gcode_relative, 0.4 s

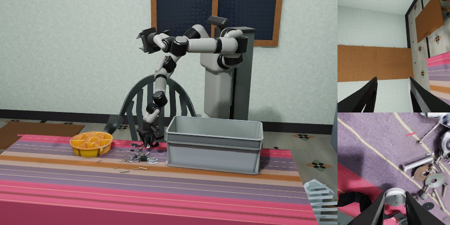R 436 133 37, 3 -5 -100, 96 28 1, 25. L 476 180 561, 35 -91 -23, -21 16 -96, 39. Camera 922 1757 829, -33 -88 -34, -94 35 0

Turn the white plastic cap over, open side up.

T1 G91 G1 X-0.4 Y0.5 Z0.2 A0.0 B0.0 C0.0 S16.7
T2 G91 G1 X0.0 Y0.0 Z0.0 A0.0 B0.0 C0.0 S40.3
